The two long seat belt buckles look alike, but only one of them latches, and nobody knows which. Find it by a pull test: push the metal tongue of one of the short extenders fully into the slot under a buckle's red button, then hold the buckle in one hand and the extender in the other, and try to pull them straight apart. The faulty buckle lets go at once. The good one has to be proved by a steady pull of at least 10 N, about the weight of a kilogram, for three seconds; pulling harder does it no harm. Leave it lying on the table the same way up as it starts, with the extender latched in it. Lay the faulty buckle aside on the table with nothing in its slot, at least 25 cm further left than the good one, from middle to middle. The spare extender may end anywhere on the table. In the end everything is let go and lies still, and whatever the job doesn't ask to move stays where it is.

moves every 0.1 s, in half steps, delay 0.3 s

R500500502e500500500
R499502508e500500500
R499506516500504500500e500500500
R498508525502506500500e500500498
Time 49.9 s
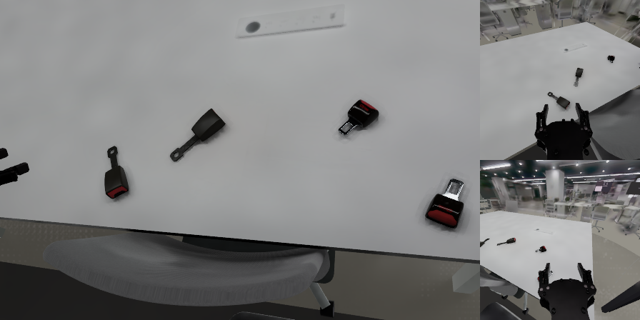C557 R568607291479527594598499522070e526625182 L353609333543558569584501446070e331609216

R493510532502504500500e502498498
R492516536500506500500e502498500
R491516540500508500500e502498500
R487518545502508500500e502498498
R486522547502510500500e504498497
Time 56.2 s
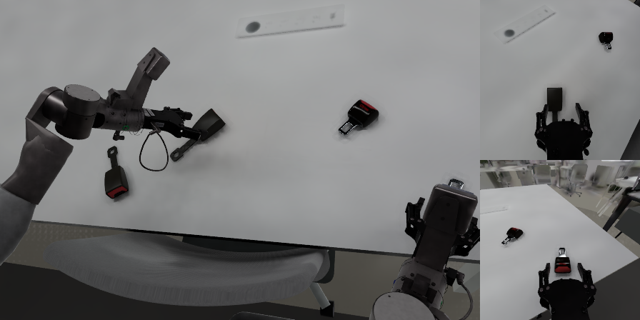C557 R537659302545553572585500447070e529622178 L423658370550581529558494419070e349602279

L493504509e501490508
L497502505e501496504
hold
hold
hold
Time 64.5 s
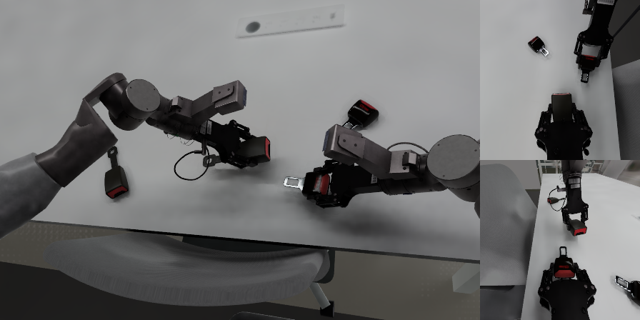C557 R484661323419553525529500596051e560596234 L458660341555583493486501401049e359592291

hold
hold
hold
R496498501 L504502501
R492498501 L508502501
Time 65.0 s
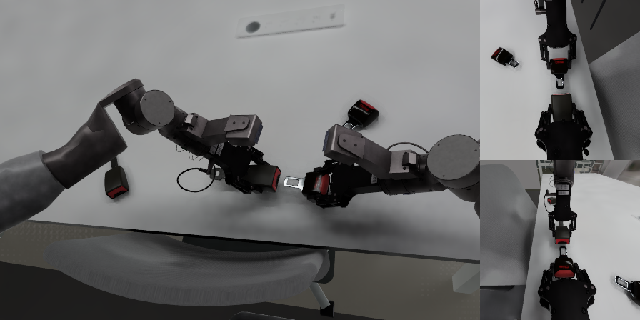C557 R484661323419553525529500596050e560596234 L459662330550585483468499405049e361590293

R489498504 L512502498
R487498504 L512500498
R487498504 L508502499
R489500504 L508502499
R489500504 L508502499
R489500504 L510502498
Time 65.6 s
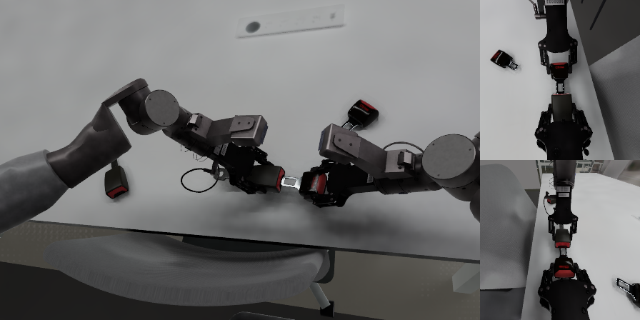C557 R482661323419553525529500596050e560596235 L462662329550585483468499405049e363590293

R492500501 L506502499
R492502501 L506502499
R490502502 L508502499
R488502502 L510502496
R490502502 L506502499
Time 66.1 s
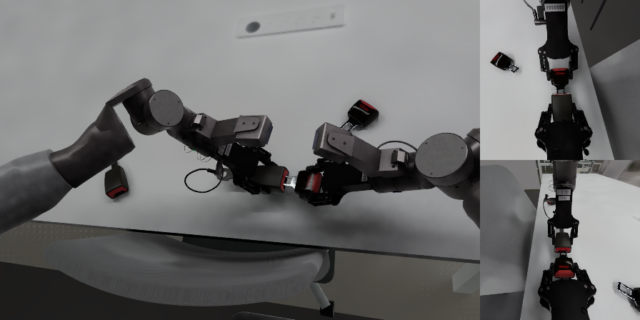C557 R480660324419553525529500596050e559597236 L464662329550585483468500405049e364590294

R490500502 L506500497
R488500502 L508500497
R488500502 L511500494
R490500504 L510500496
R490500502 L509500494
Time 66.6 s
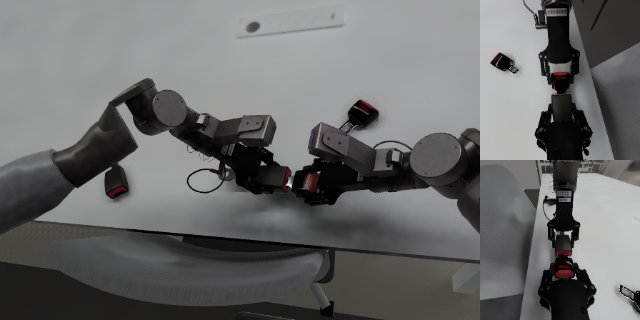C557 R478661324419553525530500596050e558597236 L465662329550585483468500405049e365591294

R490498500 L509498494
R492498499 L509498492e500492502
R492498499 L509498492
R490496500 L509496492
R490496500 L509496492
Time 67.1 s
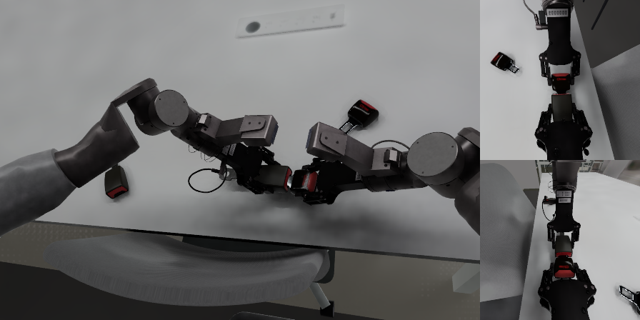C557 R478661325420554525530500595050e558597237 L465662329549585484469500405049e365591294

R492496499 L509496492
R492496499 L509496492
R490496500 L509496492
R490496500 L509496492
R492496499 L509496492
R492496499 L509496492
R492496499 L509496492
R496496499 L505496495
R497496496 L501496496
R500496498 L499496496
R504498497 L496496499
R508500497 L494498499
R510500496 L492500501
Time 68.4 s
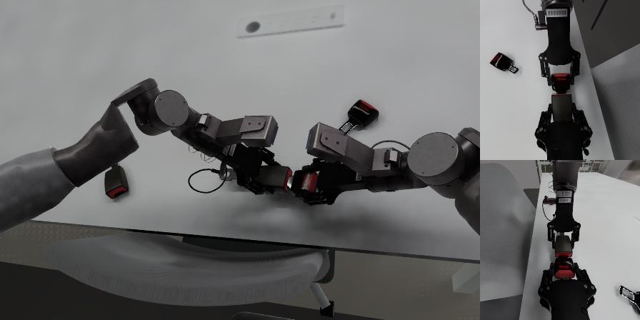C557 R478661325419554525529500596050e558597237 L465662329550585483468500405049e365590294

R512502498 L489502504
R514502498 L487502506
R514502498 L489502506
R514502498 L489502506
R514502498 L487502506
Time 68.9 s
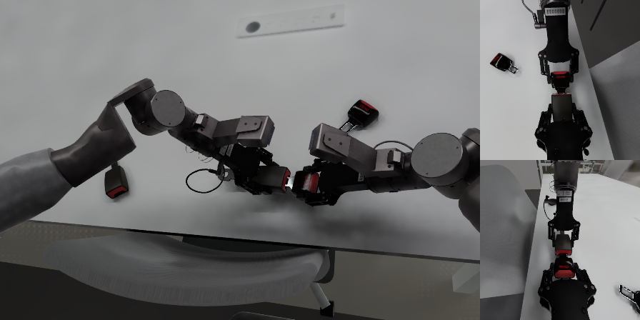C557 R479660324419553525529500596050e559597236 L464662329550585483468500405049e364589294

R514502498 L487502506
R510502498 L490500504
R506502499 L494500503
R504502499 L496500503
R504502501 L496500503
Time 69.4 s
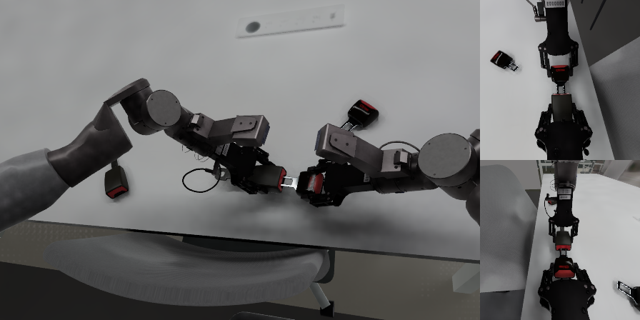C557 R481660323419553525529500596050e559596235 L462662329550585483468499405049e363589294

R504502501 L496500503
L496500503
hold
hold
hold
hold
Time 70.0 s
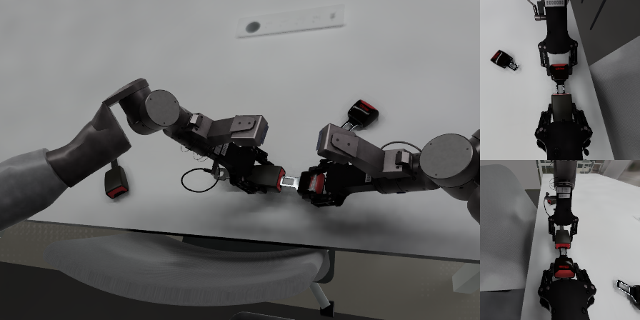C557 R482661323419553525529500596050e559596235 L461662330550585483468500405049e362589293

hold
L487502518500494500490e493500497
L450506561500482500490e481498493
L394510616500466500490e467496487
L339512651498454502490e457492483
L300508658498448502490e452490482
L281502643500446500490e452488478
L284498614502450500490e454488478
L317496580502460500490e464490482
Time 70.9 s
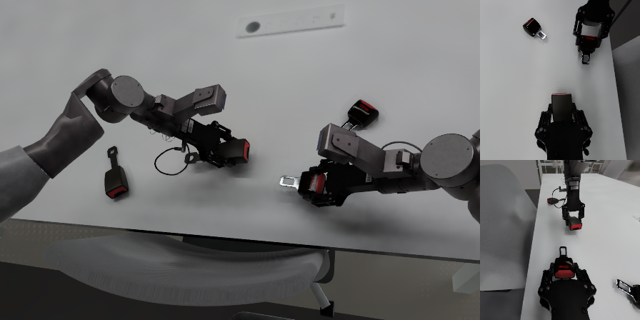C557 R482661323419553525529500596050e559596235 L433663357553585497496499400049e355587291

L382496545500474500490e480494489
L452500516500490500490e493498495
L492500501
hold
hold
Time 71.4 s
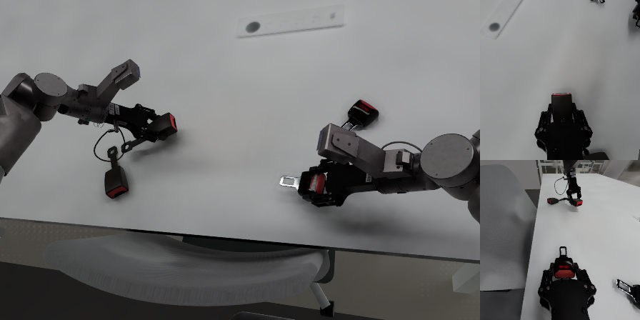C557 R482661323419553525529500596050e559596235 L397662375551585513525500403049e347585287

hold
L500512500
L500522500
L500526498
L500526498
L500522500
L500520500
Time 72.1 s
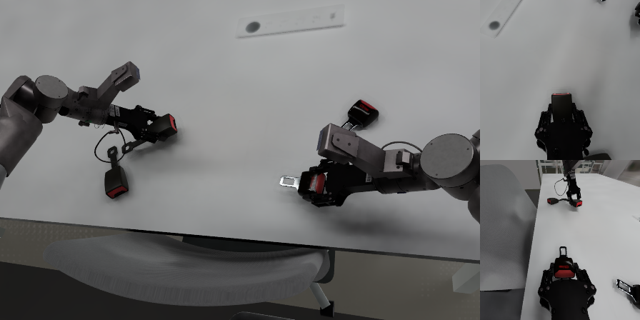C557 R482661323419553525529500596050e559596235 L396665375552585513525500403049e348586287

L500514500
L498512498
L500506500500498500521
L500504500500498500521
L500502500500500500517
